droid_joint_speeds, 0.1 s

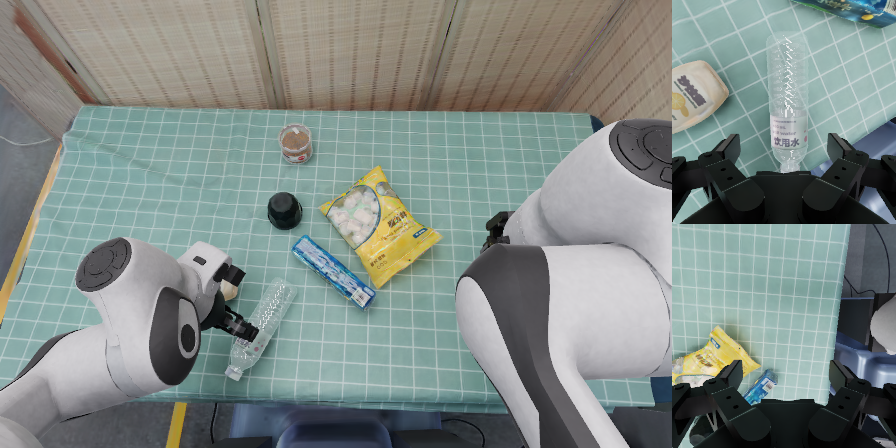R joints -1 -40 0 -154 -1 112 46, 327 -253 308, -2 -1 -100, -100 1 2, 85. L joints -1 -16 -11 -167 -29 147 -1, 317 162 121, -6 -20 -98, -51 -83 20, 85. Camera 200 -30 858, 38 0 -92, -4 -100 -1

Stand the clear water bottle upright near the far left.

[0.00, 0.00, 0.00, 0.00, 0.00, 0.00, 0.00, 0.00, 0.00, -0.01, 0.01, 0.00, 0.00, -0.01, 0.00, 0.00]
